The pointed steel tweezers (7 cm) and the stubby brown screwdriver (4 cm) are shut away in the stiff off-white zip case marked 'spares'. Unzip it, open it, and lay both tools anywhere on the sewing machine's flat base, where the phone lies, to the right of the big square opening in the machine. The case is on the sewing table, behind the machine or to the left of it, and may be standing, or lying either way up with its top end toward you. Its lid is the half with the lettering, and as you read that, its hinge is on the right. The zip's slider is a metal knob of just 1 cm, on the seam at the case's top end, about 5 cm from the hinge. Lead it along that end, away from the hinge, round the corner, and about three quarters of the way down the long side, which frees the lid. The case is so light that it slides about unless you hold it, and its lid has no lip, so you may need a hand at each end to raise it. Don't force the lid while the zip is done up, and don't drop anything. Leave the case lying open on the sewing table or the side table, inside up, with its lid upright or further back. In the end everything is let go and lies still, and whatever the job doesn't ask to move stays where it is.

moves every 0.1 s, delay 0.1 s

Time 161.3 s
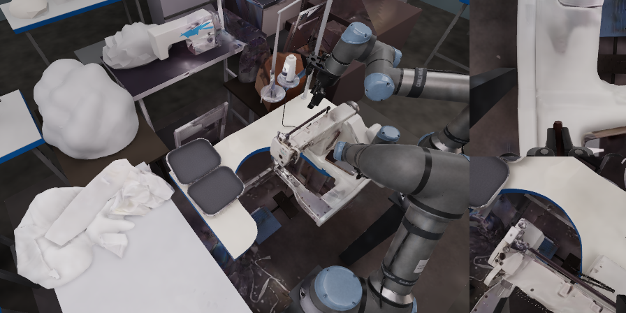C555 R574692452475597507529501596087 L648780417500600500438500578008

L503502501
L502501501
hold
hold
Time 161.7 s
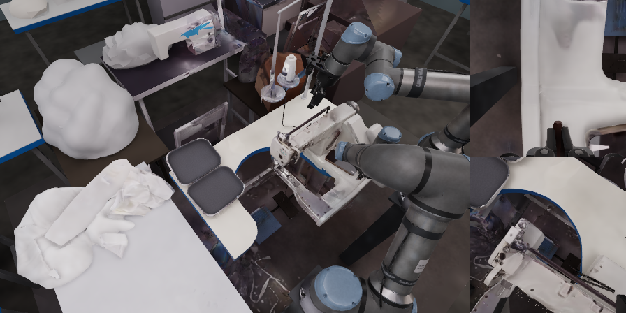C555 R574692452475597507529501596087 L649780417500600500438500578008

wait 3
L499504500
L499507500
L499510500
L499511499
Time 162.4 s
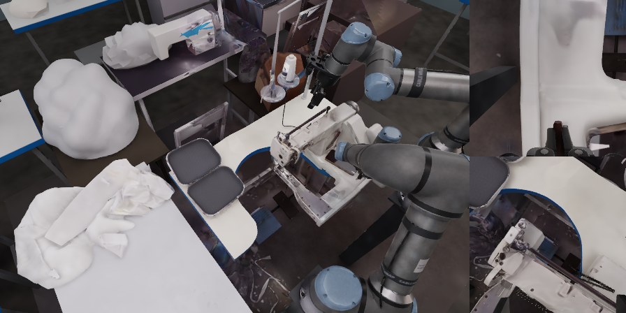C555 R574692452475597507529501596087 L649781418500600500438500578008

L499511499
L499511499
L499510499
L499509499
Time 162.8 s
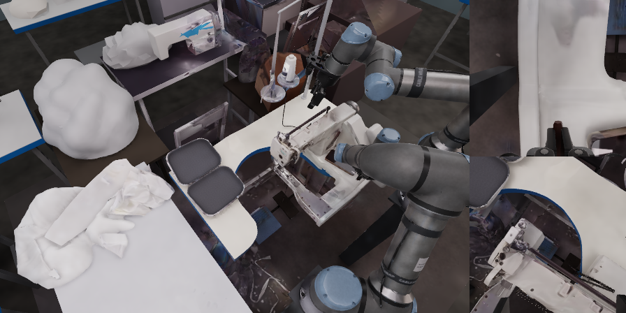C555 R574692452475597507529501596087 L649784418500600500438500578008

L499508499
L499508499
L499507499
L499507499
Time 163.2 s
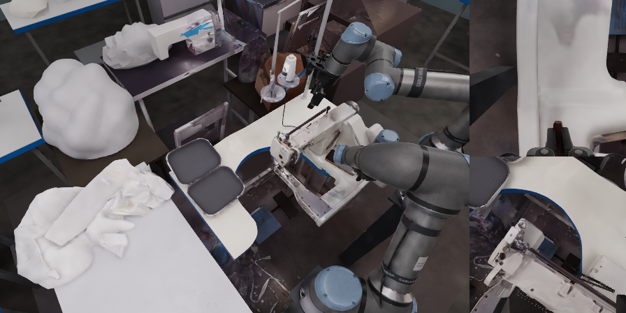C555 R574692452475597507529501596087 L649786418500600500438500578008

L499506499
L499505499
L499505499
L499505499
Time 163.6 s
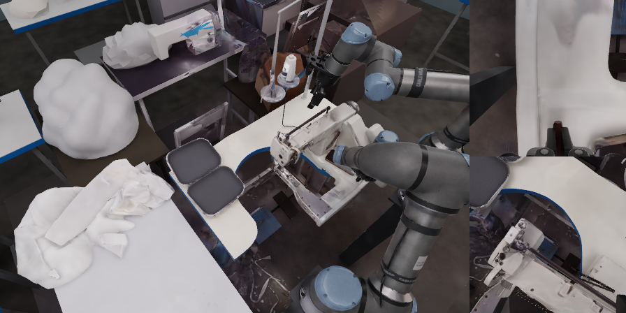C555 R574692452475597507529501596087 L649787418500600500438500578008

L499505499
L499505499
L499505499
L499505499
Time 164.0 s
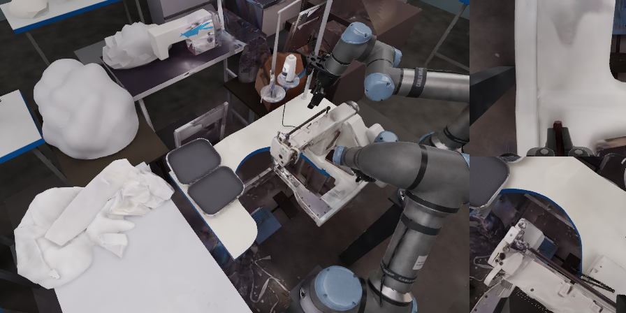C555 R574692452475597507529501596087 L649788418500600500438500578008

L499505499
L499505499
L500504499
L499503499
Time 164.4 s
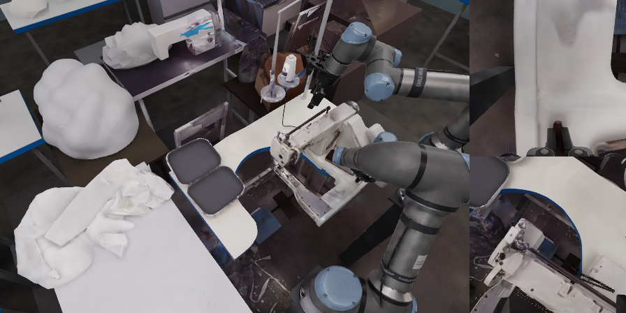C555 R574692452475597507529501596087 L649789418500600500438500578008

L499502499
hold
hold
hold
L500500499500500500514
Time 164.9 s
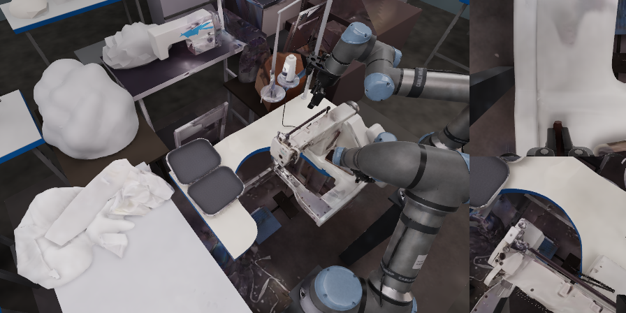C555 R574692452475597507529501596087 L649789417500600500438500578008

L500500499500500500506
L500500500500500500506
L500500500500500500506
hold
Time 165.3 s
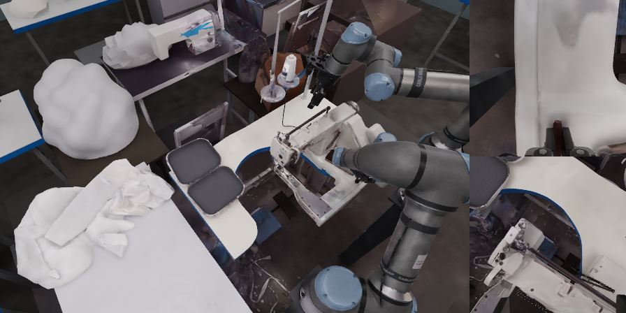C555 R574692452475597507529501596087 L649789417500600500438500578018

L500499500500500500495
hold
hold
hold
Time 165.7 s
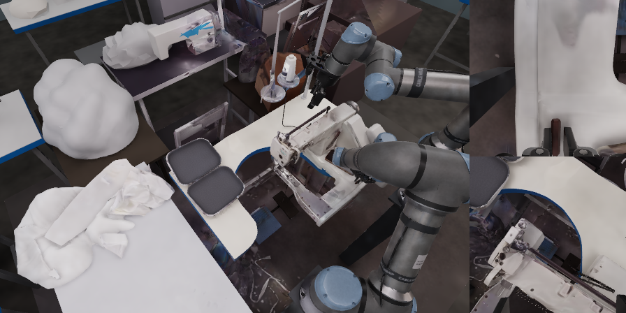C555 R574692452475597507529501596087 L649789417500600500438500578013

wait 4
L500494501
L500488501
L500483500
L500479501
L500477501
L500476501
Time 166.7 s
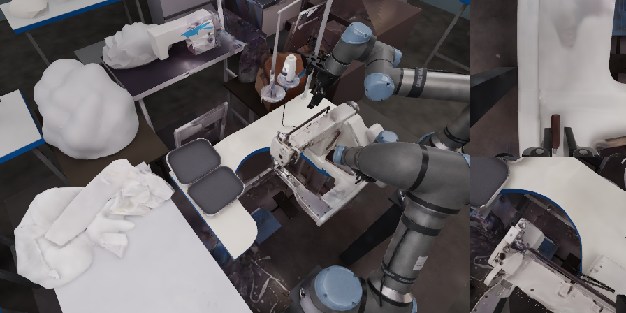C555 R574692452475597507529501596087 L649785417500600500438500578013

L500480501
L500479500
L500479500
L500477500
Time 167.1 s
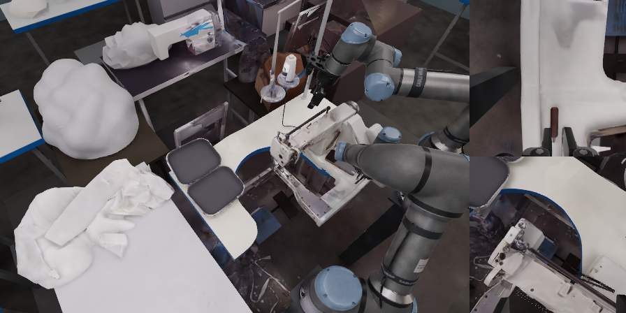C555 R574692452475597507529501596087 L648780417500600500438500578013

L500476501
L501476501
L501475501
L501480501
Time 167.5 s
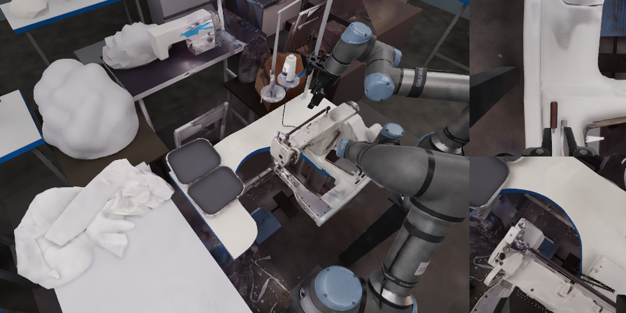C555 R574692452475597507529501596087 L649774417500600500438500578013

L500486500
L500491500
L500495500
L500498500
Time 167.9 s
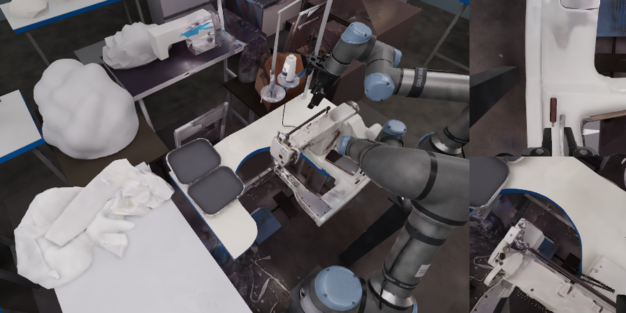C555 R574692452475597507529501596087 L648771417500600500438500578013

hold
hold
hold
L501500501500500500540
L501500501500500500540
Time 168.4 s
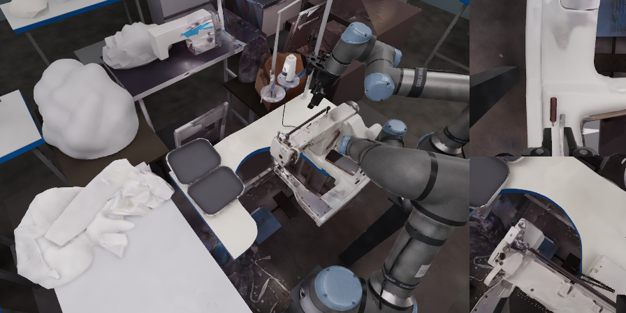C555 R574692452475597507529501596087 L648771417500600500438500578013

L500500501500500500540
L500500500500500500540
L500501499500500500540
L500501499500500500540
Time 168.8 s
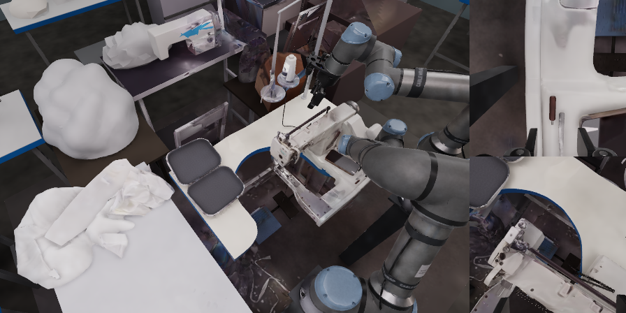C555 R574692452475597507529501596087 L649770417500600500438500578051

L500501499500500500537
L500501499500500500534
L500501499500500500531
L500501499500500500520
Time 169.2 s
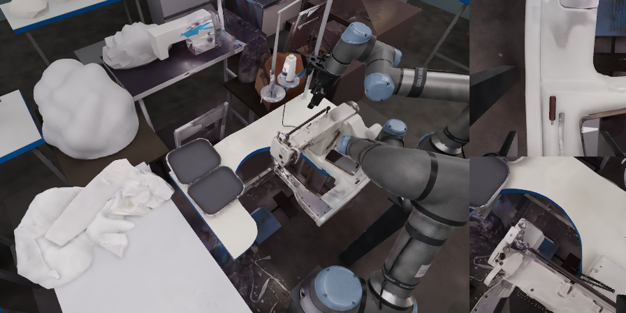C555 R574692452475597507529501596087 L649770417500600500438500578082

L500500500500500500506
hold
hold
hold
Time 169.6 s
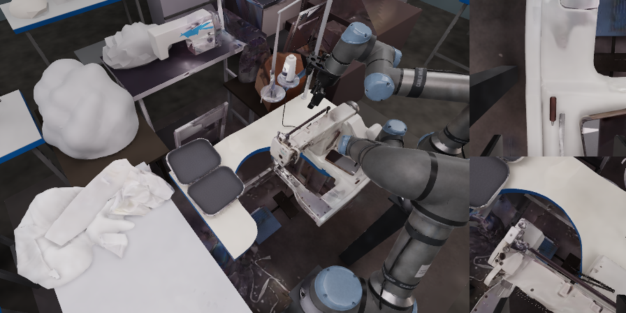C555 R574692452475597507529501596087 L649771417500600500438500578088

hold
hold
hold
hold
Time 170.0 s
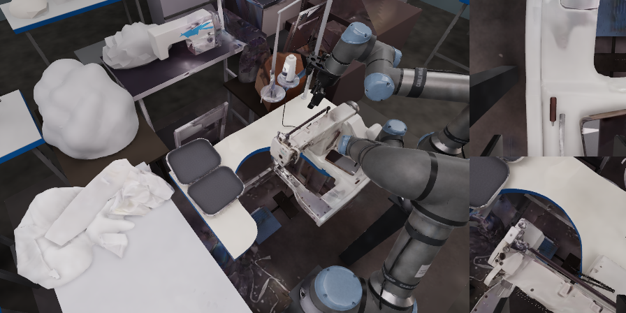C555 R574692452475597507529501596087 L649771417500600500438500578088

hold
hold
hold
hold
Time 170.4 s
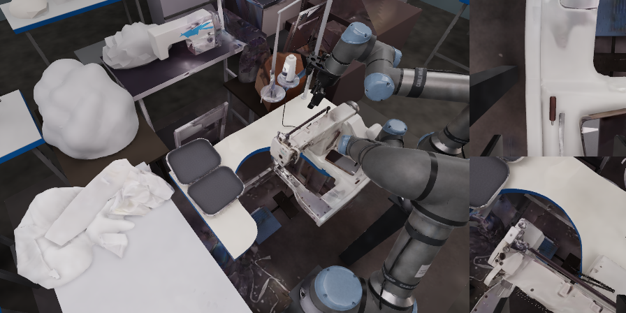C555 R574692452475597507529501596087 L649770417500600500438500578088

hold
hold
hold
hold
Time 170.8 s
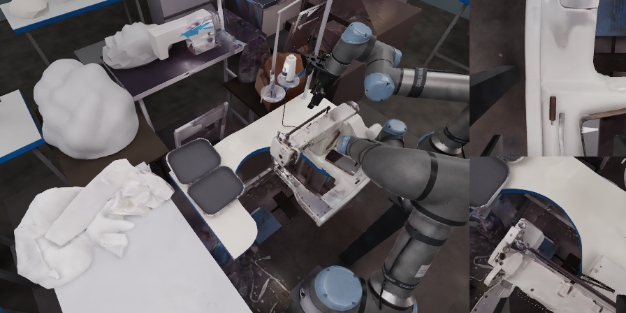C555 R574692452475597507529501596087 L649770417500600500438500578088

done
